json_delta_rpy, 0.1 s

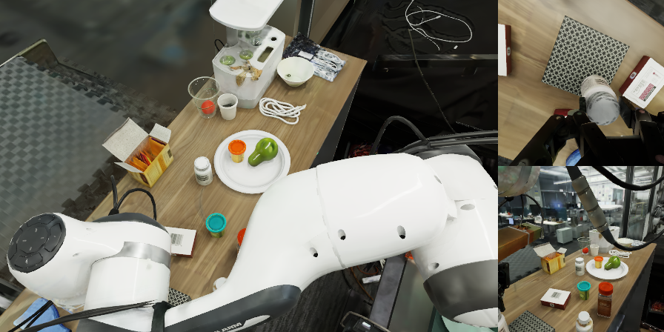R 649 393 140, -1 1 -100, -52 86 1, 40. Camera 372 400 851, 27 -48 -83, -87 -49 0

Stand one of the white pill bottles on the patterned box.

{"arm": {"grip": 0.00}}
